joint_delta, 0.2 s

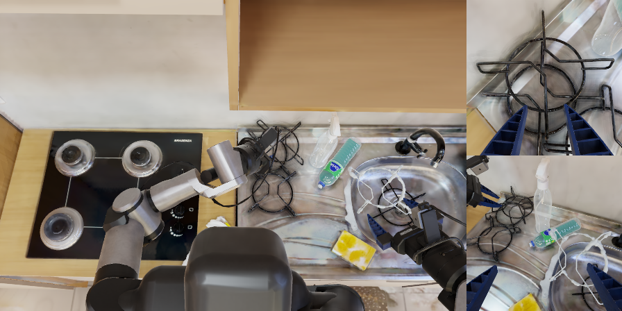R joints 60 -48 -69 -129 56 -58 43, 246 -410 274, 75 33 -57, 40 -92 0, 102. L joints -62 18 -49 -87 -145 -69 -111, 479 -117 97, 47 -43 -77, -71 -70 -5, 43. Camera 23 -27 1203, 37 1 -93, 1 -100 -1

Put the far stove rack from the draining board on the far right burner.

L472491470552515532493481
